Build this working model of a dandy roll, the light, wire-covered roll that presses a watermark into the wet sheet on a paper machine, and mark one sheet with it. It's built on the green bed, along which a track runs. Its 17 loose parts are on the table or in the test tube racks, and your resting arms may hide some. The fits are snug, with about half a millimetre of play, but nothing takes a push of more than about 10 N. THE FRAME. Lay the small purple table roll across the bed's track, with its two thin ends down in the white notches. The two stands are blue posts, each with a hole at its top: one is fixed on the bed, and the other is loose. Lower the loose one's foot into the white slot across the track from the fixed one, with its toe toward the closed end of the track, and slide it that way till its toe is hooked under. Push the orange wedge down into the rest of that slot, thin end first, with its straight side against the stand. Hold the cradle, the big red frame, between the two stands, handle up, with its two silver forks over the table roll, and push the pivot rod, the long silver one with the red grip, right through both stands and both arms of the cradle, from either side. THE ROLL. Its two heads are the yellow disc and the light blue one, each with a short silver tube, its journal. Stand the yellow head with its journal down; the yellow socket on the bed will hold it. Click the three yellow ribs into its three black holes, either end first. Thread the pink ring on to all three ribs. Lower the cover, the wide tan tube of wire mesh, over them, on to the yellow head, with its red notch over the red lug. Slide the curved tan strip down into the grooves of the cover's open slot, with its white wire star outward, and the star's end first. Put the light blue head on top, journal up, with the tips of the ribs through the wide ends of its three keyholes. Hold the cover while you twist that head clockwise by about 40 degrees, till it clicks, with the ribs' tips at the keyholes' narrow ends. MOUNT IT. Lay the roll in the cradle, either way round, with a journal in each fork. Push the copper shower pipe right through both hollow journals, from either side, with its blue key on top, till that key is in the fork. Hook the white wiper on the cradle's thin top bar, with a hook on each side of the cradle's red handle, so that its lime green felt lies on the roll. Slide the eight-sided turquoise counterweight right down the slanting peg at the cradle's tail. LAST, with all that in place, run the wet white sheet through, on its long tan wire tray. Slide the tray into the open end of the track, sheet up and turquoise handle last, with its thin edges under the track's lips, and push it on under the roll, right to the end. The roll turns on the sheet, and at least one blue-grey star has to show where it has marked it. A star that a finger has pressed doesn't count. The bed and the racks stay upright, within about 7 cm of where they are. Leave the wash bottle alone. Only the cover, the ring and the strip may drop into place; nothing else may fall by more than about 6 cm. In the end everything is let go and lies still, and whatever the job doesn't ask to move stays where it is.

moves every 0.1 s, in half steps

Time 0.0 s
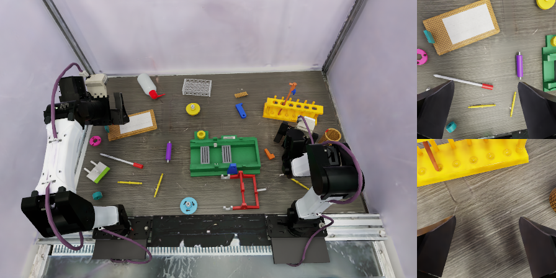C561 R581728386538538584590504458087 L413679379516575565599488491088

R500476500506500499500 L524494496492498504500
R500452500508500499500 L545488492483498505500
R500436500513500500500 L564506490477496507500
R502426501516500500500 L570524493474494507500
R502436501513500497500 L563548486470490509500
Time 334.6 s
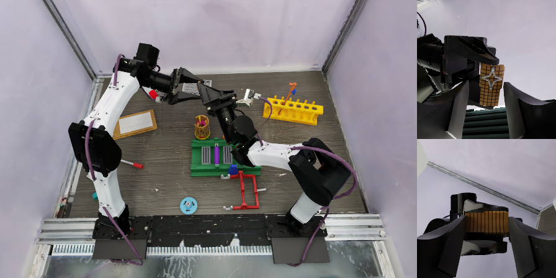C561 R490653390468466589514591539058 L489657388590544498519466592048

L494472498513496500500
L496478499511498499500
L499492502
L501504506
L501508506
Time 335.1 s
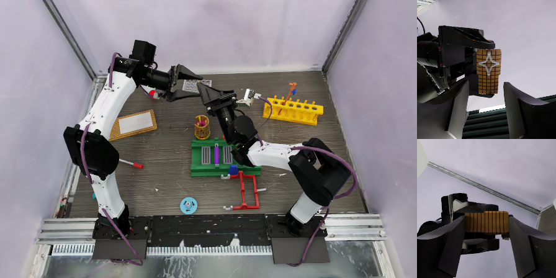C561 R490653390468466589513591540058 L488653388590544502518459590048

L501508506
L502508504
L500508503
L500508503
L500508503
L500508503
L500508503
L500508503
L500508503
L500508503
L500506503
L500506503
L500504503
L500502500497500500464
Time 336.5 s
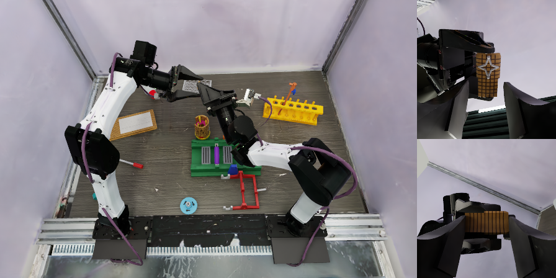C561 R490653390468466589513591540058 L488654388590544502518460590043

L501498498498500499464
L500498497498500499473
L501498496500502500487
L501498496500502500487
L500498497500502500487
L500498497
L500498497
L500498497
L500498497
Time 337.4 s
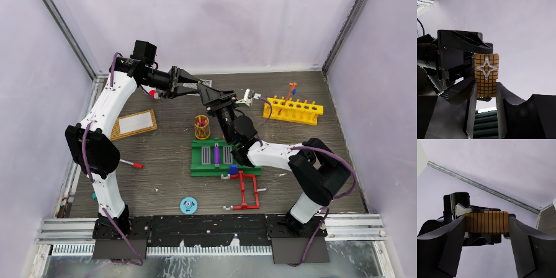C561 R489653390468466589514591539058 L488654389590544502518460590025

L501498496
L499498494
L498498496
L500498497
L500498497
L500498497
L500498497
L500498497
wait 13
R502498501500500500518
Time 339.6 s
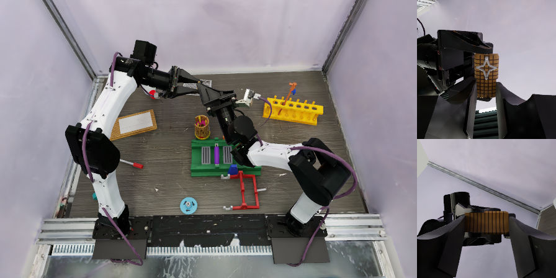C561 R489653390468466589513591540058 L488654389590544502518460590025

R500498500500500500518
R500498500500500500516
hold
L502500504
L501500506
L501500506
L501500506
L501502506
L502500504
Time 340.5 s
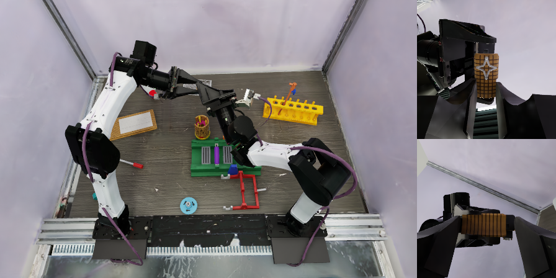C561 R489654390468466589514591539075 L488653388590543500518461590025

L502502504
hold
hold
hold
hold
